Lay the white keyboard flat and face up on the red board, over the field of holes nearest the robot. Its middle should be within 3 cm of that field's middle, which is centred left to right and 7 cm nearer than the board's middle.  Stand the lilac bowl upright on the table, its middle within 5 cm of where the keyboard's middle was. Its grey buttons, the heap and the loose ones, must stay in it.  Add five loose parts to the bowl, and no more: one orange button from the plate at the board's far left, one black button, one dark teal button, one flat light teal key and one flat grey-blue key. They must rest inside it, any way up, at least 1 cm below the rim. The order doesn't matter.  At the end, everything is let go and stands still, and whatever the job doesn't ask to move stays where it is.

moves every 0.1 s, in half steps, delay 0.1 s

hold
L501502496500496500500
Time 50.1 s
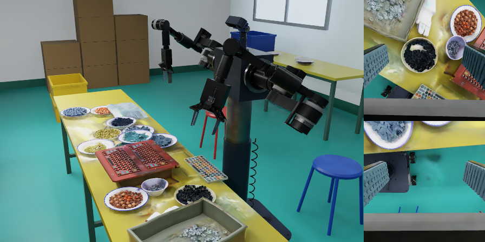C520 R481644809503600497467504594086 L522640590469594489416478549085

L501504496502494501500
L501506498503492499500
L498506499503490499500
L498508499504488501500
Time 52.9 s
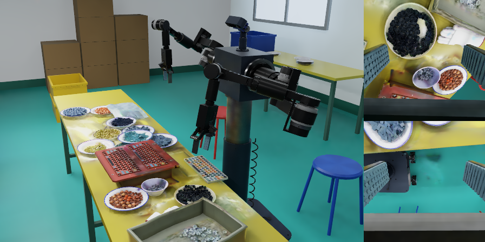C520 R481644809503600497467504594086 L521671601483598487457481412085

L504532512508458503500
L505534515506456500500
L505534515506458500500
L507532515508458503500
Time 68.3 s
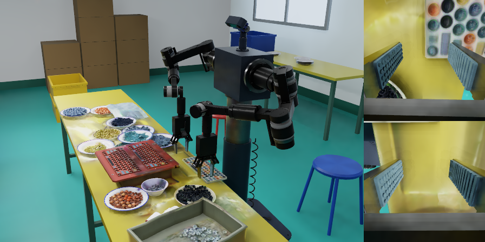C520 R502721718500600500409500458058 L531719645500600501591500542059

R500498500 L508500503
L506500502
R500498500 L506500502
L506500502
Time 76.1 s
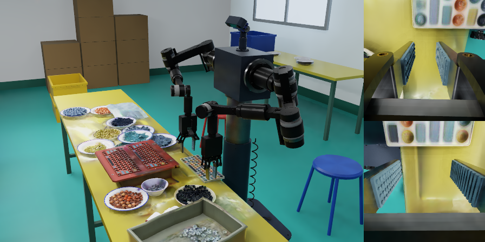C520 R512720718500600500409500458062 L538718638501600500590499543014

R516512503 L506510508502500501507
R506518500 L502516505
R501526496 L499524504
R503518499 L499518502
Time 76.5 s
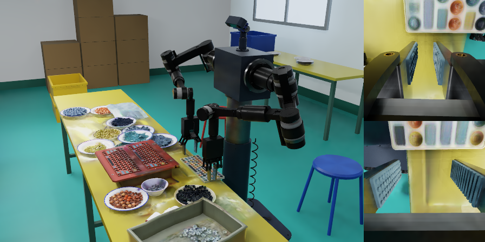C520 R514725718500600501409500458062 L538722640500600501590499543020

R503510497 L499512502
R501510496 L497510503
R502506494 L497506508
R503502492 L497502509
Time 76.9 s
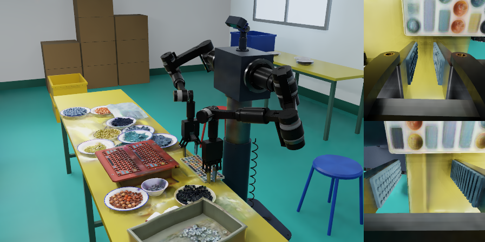C520 R515726717500600501409500458062 L538724641500600501590499543020

R505500491 L497500508
R505500493 L497500508
R504500489 L494500511
R505500485 L493500513
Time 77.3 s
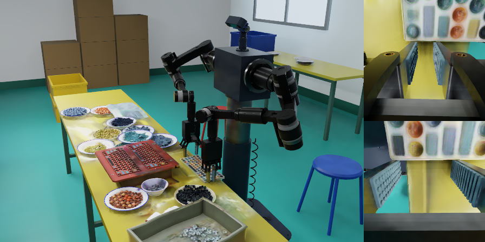C520 R515727715500600502409500458062 L537724642500600500590500543020

R505496491 L495496509
R501492496 L499492504
R499484497 L499482502
R501474498 L500476500
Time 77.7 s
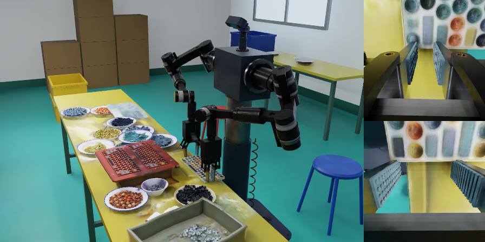C520 R516725714500600501409500458062 L536723644500600501590499543020

R500472500 L500474500
R498472499 L501472498
R498472499 L500472500
R500472500 L498472499
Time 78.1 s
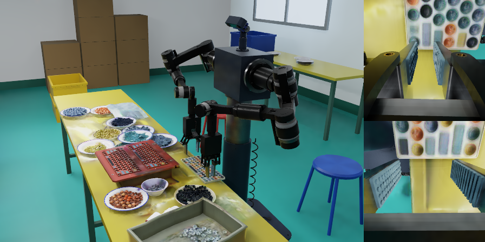C520 R516719713500600500409500458062 L537717644500600501590499543020

R500472500 L498472499
R498472499 L501472498
R498472499 L500472500
R499472502 L498472499
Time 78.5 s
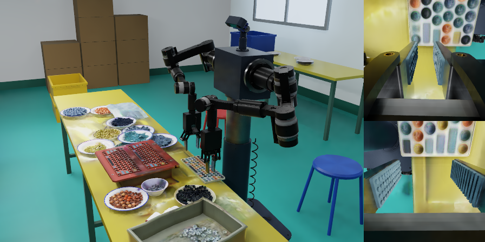C520 R516713713500600500409500458062 L537711644500600501590499543020

R499472502 L500472500
R498472499 L500474500
R498472499 L500474500
R500472500 L500472500
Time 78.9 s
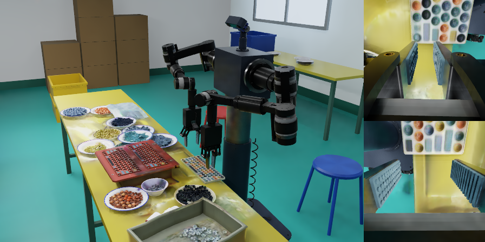C520 R516707713500600500409500458062 L537705644500600501590499543020

R500472500 L500472500
R498472499 L498472499
R498484499 L499484497
hold
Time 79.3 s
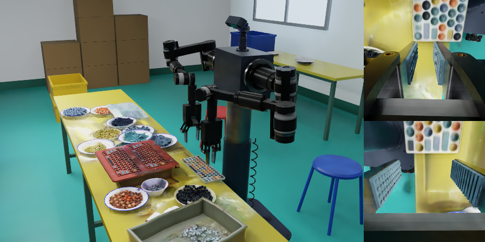C520 R516701713500600500409500458062 L536700644500600501590500543020

hold
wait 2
R499510504 L504510495
R498518506 L507518487
R497520508 L506522483
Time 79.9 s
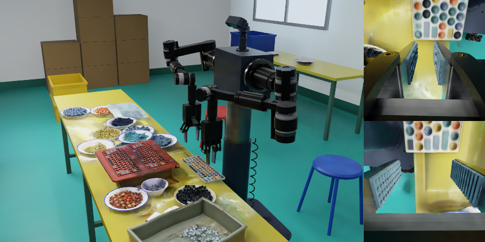C520 R516704714500600501409500458062 L537702642500600501590499543020

R499520508 L506522483
R498520506 L508522484
R498520506 L507522486
R499512504 L503514491
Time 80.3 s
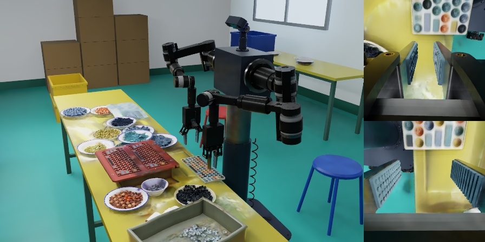C520 R515707716500600501409500458062 L539706639500600501590499543020

R499516504 L503516492
R498524506 L502524494
R497526508 L504528495
R498526506 L504526495
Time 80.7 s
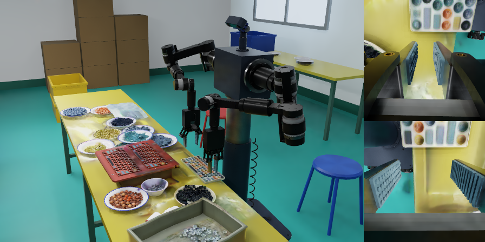C520 R515712717500600501409500458062 L539710638500600501590499543020

R496524505 L502524494
R496522505 L502520494
R499514504 L501514496
R500514500 L501514498
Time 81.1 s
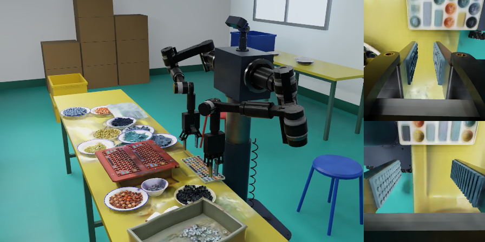C520 R515716718500600501409500458062 L540715637500600501590499543020

R500516500 L500516500
R500514500 L499514502
R501514498 L499514502
R501514498 L499512502
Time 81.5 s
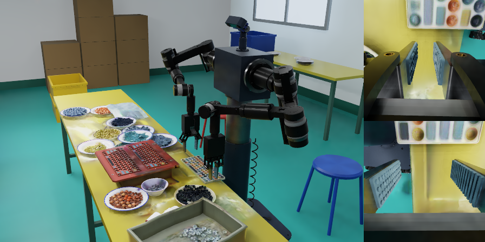C520 R514719718500600501409500458062 L540718637500600501590499543020

R500512500 L500510500
R500510500 L500510500
R500506500 L500508500
R501504498 L499506502
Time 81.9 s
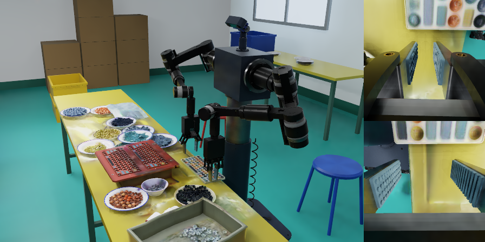C520 R515721718500600501409500458062 L540720637500600501590499543020

R501506496 L499506502
R501508498 L499506502
R501506498 L497506501
R501506498 L497506501
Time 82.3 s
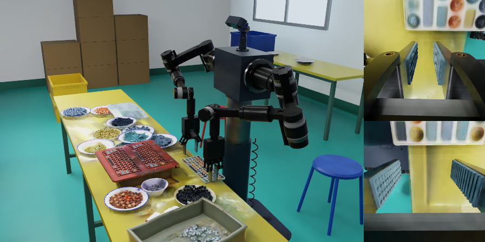C520 R515723717500600501409500458062 L539721637500600501590499543020

R501504498 L499506502
R501504498 L499504502
R501504496 L499504502
R501504498 L499504502
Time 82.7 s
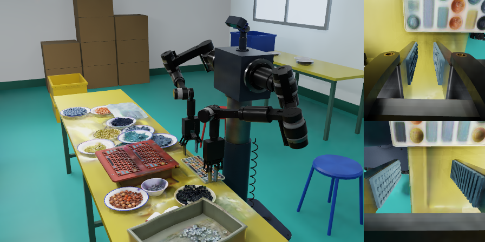C520 R515724717500600501409500458062 L539722638500600501590499543020

R501504498 L499504502
R501504498 L499504502
R501504498 L499504502
R501504498 L499504502
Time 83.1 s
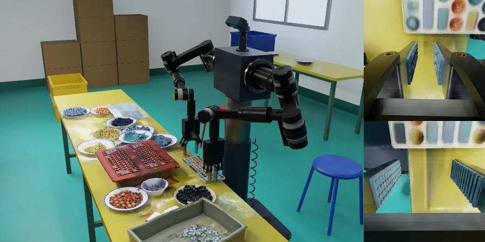C520 R515724717500600501409500458062 L539723638500600501590499543020

R501504498 L497504503
R501504496 L497504503
R501504496 L499504502
hold
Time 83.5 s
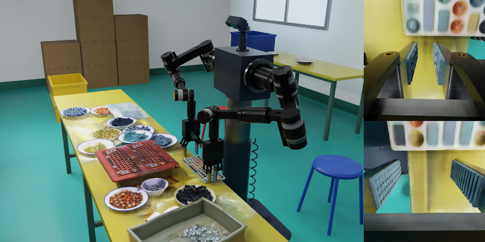C520 R515725716500600501409500458062 L539724638500600501590499543020

hold
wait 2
R499502497 L499502502
R501504496
R501504496 L499502502
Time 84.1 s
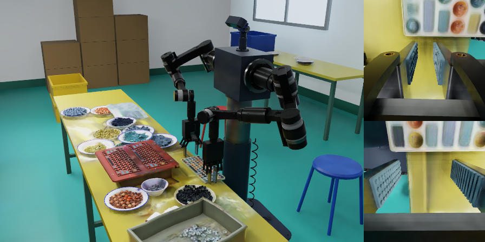C520 R515726716500600501409500458062 L539724639500600501590499543020

R499504496
R499504496 L499504502
R501504496
R501504496 L499502502
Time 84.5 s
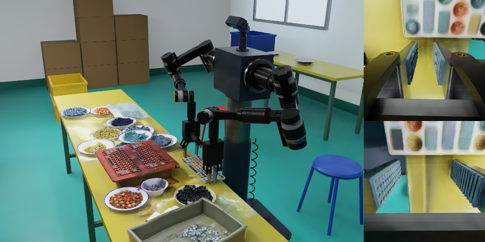C520 R515726715500600501409500458062 L539725639500600501590499543020

R501502496 L499502504
R501500496 L496502505
R501502496 L496500505
hold
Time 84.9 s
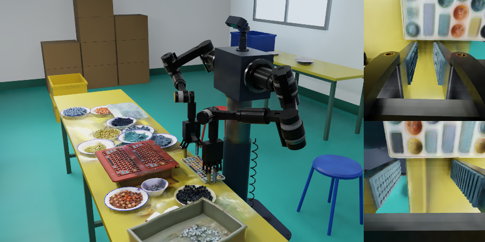C520 R516727714500600501409500458062 L538725640500600501590499543020

R501500496 L499500502
R502500494 L499502504
R502500494 L498502506
R501500496 L498500506
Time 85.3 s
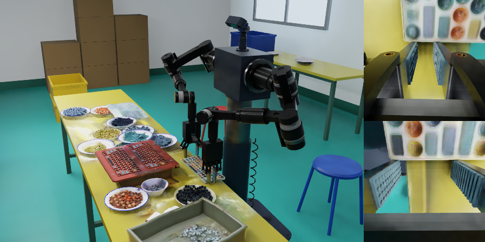C520 R516727714500600501409500458062 L538725640500600501590499543020

R501500496 L499500504
R501500496
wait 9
L500502500
L500504500
L500504500
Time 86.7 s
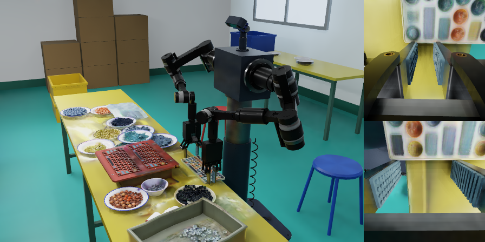C520 R516727714500600502409500458062 L538725640500600500590500543020

L500504500
hold
L499502502
R501500496
R502500494
R502500494 L499502504
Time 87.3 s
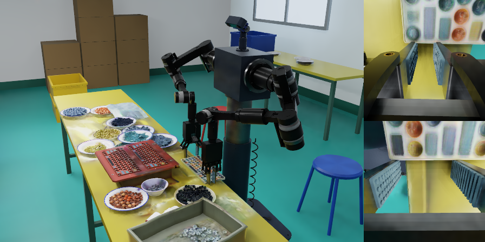C520 R516727714500600502409500458062 L538725640500600500590500543020

R501500496
R501500496
R501500496
R501500496
R499502496
R499502496
R501500496
R501500496
R501500496
R499500496
R499500496
R501500496
R501500496
R501500496 L497504501
R501500496 L497506501
R499500496 L499508502
R499500496 L499506502
R501500496 L499506502
R501502496 L499506504
R499500496 L497506503
R501500496 L499508502
R501500496 L499506502
R499500496 L497506501
R499500496 L497506501
L499506502
R501500496 L499506504
R501500496 L499506504
R501500496 L499506502
R501500496 L499506502
R502502494 L499502504
R502502494 L497498503
R499494496 L499494504
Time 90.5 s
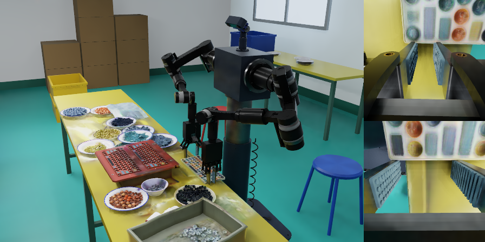C520 R516727714499600502409500458062 L538725640500600500590500543020

R500490494 L499490502
R502482494 L498482499
R501474496 L499476502
R501478498 L499478502
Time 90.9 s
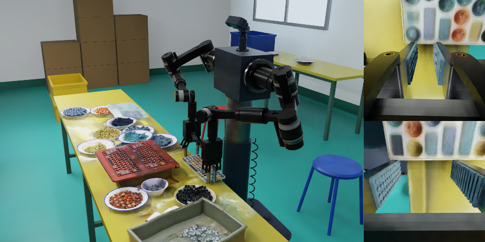C520 R516723714500600502409500458062 L538722640501600500590500543020

R501490496 L501490503
R501498496
hold
hold
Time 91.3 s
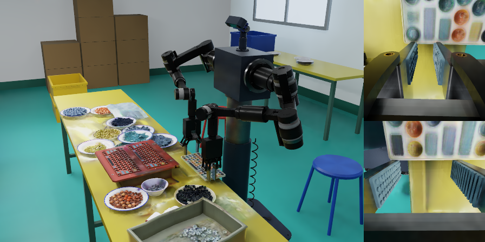C520 R516722714500600502409500458062 L538721640501600500590500543020

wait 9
R499488496 L497488503
R498476495 L494476504
R493474495 L492474504
R493474495 L492474504
R498482495 L497480503
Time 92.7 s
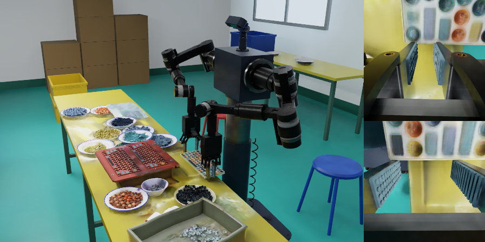C520 R515717713500600502409500458062 L536716640501600499590500543020

R496482494 L495482502
R491476495 L490478503
R489474496 L488474504
R489474496 L488474504
